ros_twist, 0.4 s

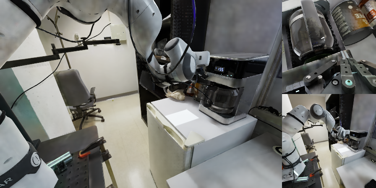R 833 164 244, 80 12 -58, 9 94 32, 0. Camera 246 -297 463, 33 85 -42, 92 -40 -7

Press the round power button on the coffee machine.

twist: {linear: {x: -0.039, y: 0.002, z: 0.001}, angular: {x: 0.00, y: 0.00, z: 0.00}}
gripper: {position: 0.000}
